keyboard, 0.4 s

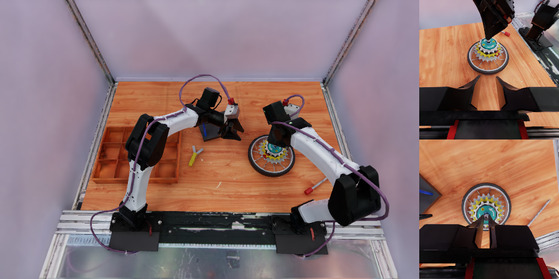R 255 809 474, 26 81 53, 92 -3 -39, 12. L 111 818 514, 92 27 -28, -29 -3 -96, 39. Camera 936, -2 86 51, 100 2 0

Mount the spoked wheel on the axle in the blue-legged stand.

R> d1 s1 z14 L> x1
